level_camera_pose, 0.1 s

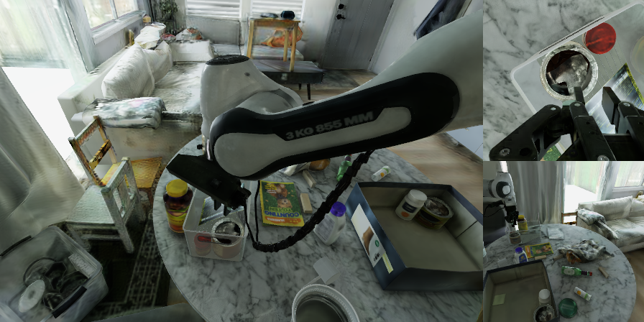R -22 449 374, -2 100 -2, -83 0 56, 26. Camera 595, 3 63 78, 100 -5 0
R495612344498600498417500556026

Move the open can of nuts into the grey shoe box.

R493613345500600500419500558026
